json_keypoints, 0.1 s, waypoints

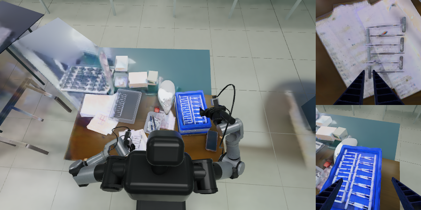R 442 -318 318, 79 22 -57, 26 -96 0, 103. L 230 238 24, 30 -4 -95, -15 -99 -1, 19. Camera -108 -11 1381, 46 2 -89, 2 -100 -1
{"right": {"points": [346.9, -344.6, 386.9, 425.6, -258.9, 318.6, 458.2, -377.9, 318.2]}, "left": {"points": [194.4, 242.0, 138.7, 227.3, 218.4, 24.1, 233.1, 256.9, 24.4]}}

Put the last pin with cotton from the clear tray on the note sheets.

{"left": {"points": [208.8, 240.6, 179.3, 239.3, 195.9, 65.1, 251.2, 274.4, 65.1]}}
